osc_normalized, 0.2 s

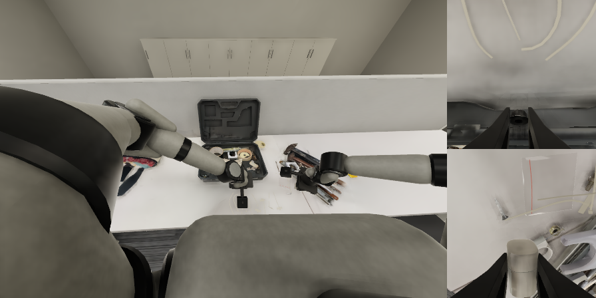R 349 -296 71, 16 -8 -98, 90 -41 18, 23. L 383 -18 47, 36 -1 -93, 0 100 0, 14. Base. Camera 66 61 607, 71 -1 -71, -1 -100 0

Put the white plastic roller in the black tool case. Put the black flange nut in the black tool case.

[0.172, 0.139, 0.100, 0.007, -0.033, 0.012, 1.00, 0.038, 0.032, 0.126, -0.005, -0.020, 0.032, 1.00, 0.000, 0.000, -0.002]
